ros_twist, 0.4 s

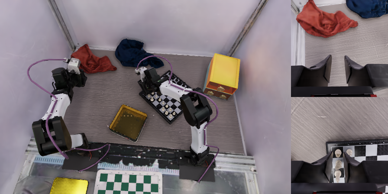R 386 1 51, 46 44 -77, 70 -72 1, 27. L 372 362 166, 90 -13 -41, -15 -99 0, 32. Camera -195 -34 991, 49 3 -87, 8 -100 1

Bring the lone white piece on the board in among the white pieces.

right_twist: {linear: {x: -0.006, y: -0.060, z: 0.102}, angular: {x: -0.18, y: 0.22, z: -0.19}}
right_gripper: {position: 0.029}
left_twist: {linear: {x: 0.000, y: 0.000, z: 0.000}, angular: {x: 0.00, y: 0.00, z: 0.00}}
left_gripper: {position: 0.032}
